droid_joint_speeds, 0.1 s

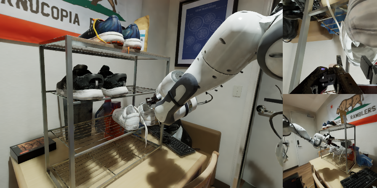R joints 69 30 -84 -135 14 190 18, 650 -197 345, 67 -52 -53, 57 82 -8, 36. Camera 191 497 541, 62 -77 -16, -77 -63 6

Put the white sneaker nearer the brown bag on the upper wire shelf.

[-0.35, 0.05, 0.29, 0.09, -0.13, 0.07, -0.01, 0.59]
